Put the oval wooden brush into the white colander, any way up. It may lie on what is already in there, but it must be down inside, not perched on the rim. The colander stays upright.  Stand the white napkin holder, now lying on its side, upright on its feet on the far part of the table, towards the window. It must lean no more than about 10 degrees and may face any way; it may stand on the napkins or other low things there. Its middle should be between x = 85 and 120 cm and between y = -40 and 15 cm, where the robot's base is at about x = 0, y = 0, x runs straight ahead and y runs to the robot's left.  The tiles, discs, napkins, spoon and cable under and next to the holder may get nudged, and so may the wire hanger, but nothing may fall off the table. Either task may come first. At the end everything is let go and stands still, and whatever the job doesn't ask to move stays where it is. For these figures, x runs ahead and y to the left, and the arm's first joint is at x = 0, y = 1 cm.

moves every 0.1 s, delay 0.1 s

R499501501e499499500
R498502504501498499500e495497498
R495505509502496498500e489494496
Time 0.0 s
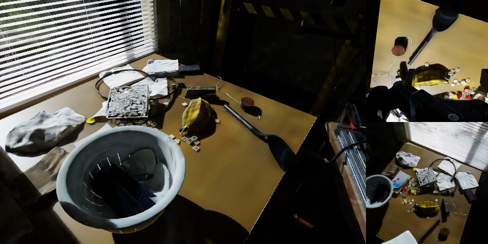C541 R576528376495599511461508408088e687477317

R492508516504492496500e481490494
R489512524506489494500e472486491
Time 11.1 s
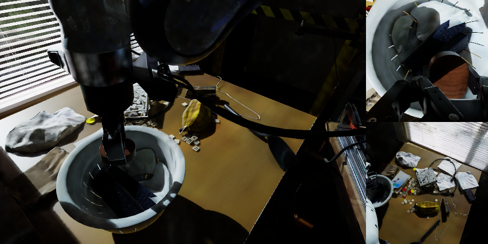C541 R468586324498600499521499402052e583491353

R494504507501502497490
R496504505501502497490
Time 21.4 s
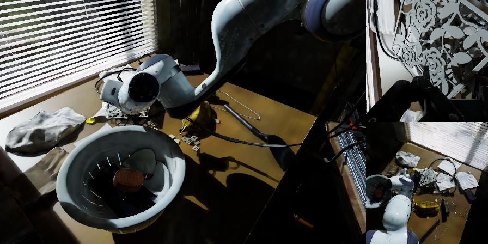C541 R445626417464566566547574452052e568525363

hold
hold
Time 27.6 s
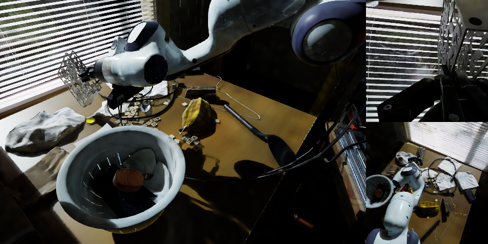C541 R417593421424532557441506419003e567535364

R494513503
R493508503501500503497
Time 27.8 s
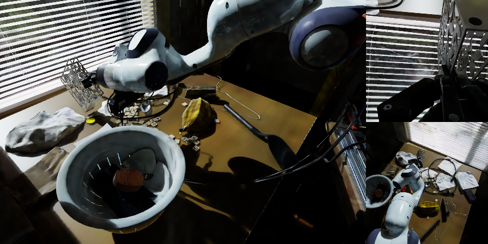C541 R417596421425532557441506419003e567537364

R500506499500500502497
R507508494499500501497
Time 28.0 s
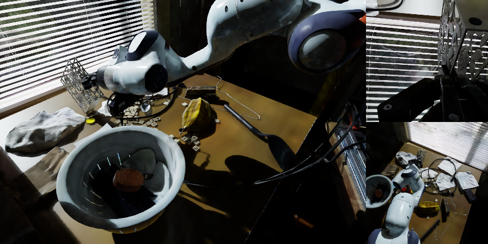C541 R417597421424532557441506419003e567537364

R513511490498500499497
R518514486497500497497
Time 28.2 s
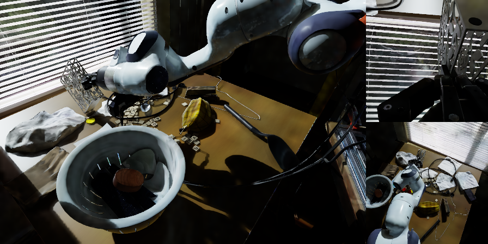C541 R418597420424531557441505419003e567536363

R522517483497500496497
R526520483496500495497
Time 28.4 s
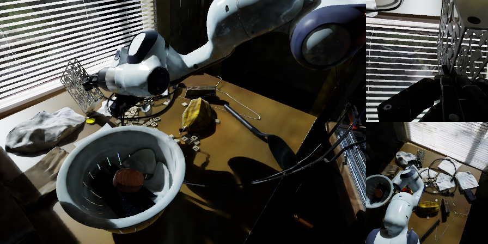C541 R419597419424532557442505419003e567533363

R528524483496501494497
R530526484496501494497
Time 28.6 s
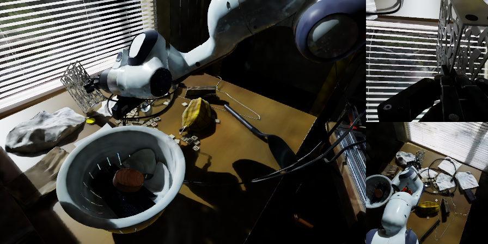C541 R421599416424533556442504419003e567528362

R530529484496501493497
R530532485496501493497
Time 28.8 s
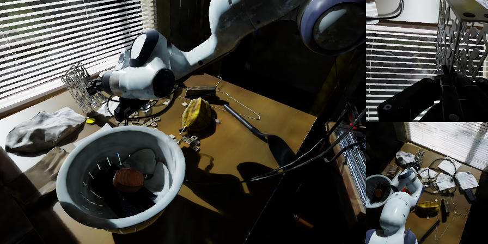C541 R424600414425536556442504419003e568525361

R530534486496501493497
R529535486496501493497
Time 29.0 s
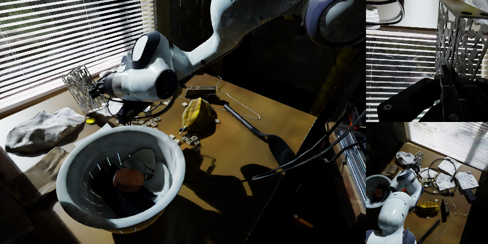C541 R426602413426537555442504419003e568523360

R524530491497501495497
R519523495498501496497
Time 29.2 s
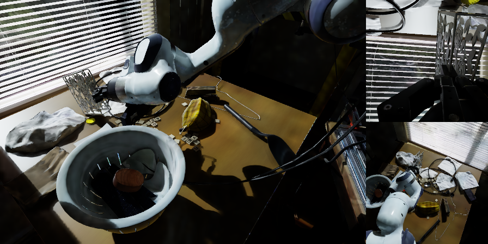C541 R428606411427540555442505419004e568521360

R513516498498501498497
R510510500
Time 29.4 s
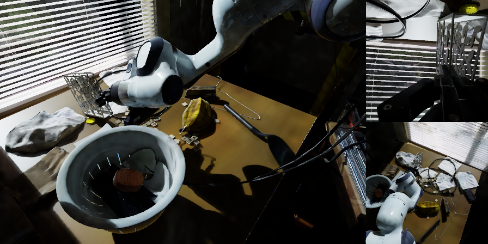C541 R430608410427541554442505419003e568521360

R501509506
R494510511
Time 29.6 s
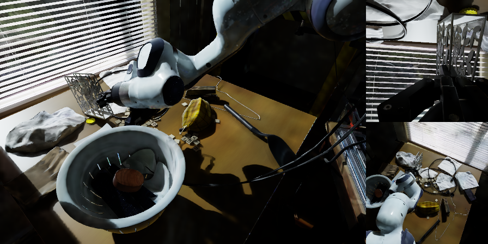C541 R430608410427542554442505419003e568521360

R487511516499501498497
R480513520
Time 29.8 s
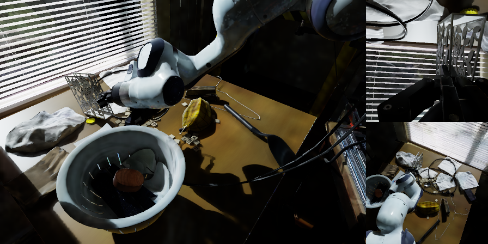C541 R430608411428542555441504419003e568522360

R477517519499500497497
R477521515498498497497
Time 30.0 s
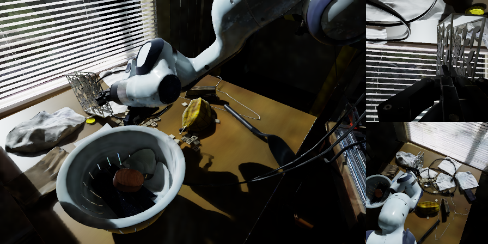C541 R428609414430543557439505421003e568525361

R479522511497497498497
R481521508497497498497
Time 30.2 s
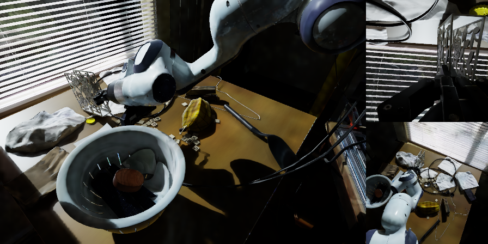C541 R426610416430544557439506421003e567530363

R485518506498497499497
R489514503498497499497
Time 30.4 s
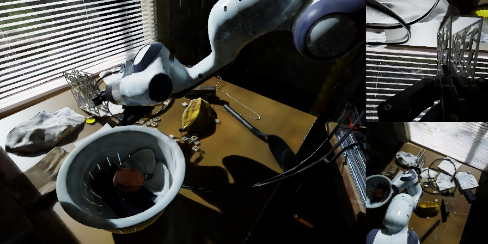C541 R425612417431545557439506421003e567534364

R491511502498496500515
R493508501498497500515
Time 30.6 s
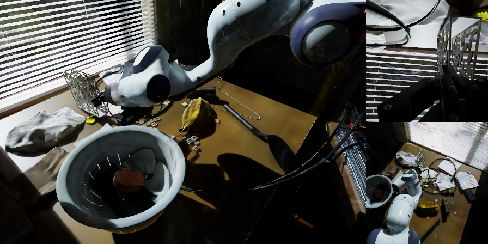C541 R424613417431545557439506421004e567536364

R494507501498497500514
R495507500499497499500
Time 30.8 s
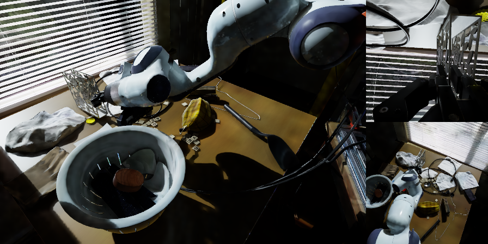C541 R424613417430545556440505420019e567537364

R495505501
R500500500500500500500
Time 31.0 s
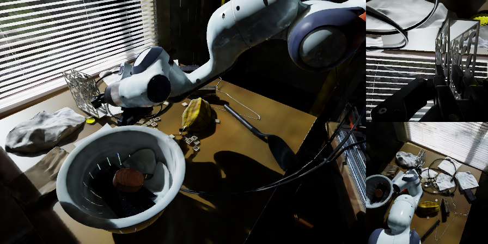C541 R424616417430547554441505420019e567539365

R500500500500500500500
R500498499
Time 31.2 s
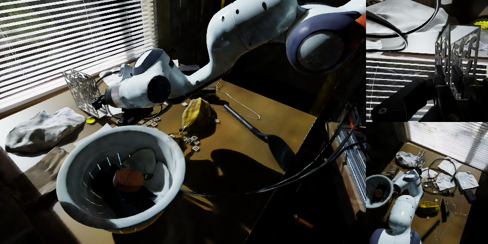C541 R424617417430547554441505420019e567540365

R500497499
R500496499
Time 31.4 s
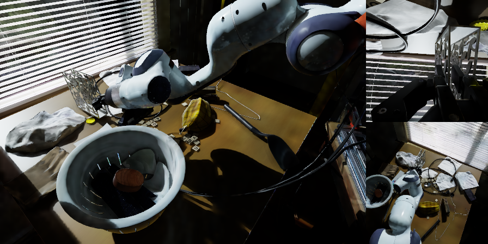C541 R424617417430547554441505420019e567540365

R500495500
R500495500
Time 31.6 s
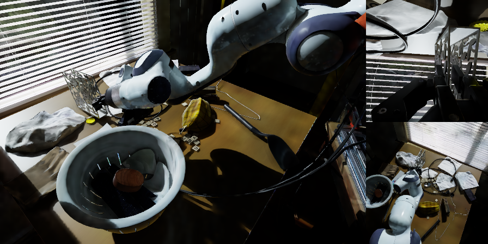C541 R424617417430547554441505420019e567540365

R500495500
R500495500
R500496500
R500497499
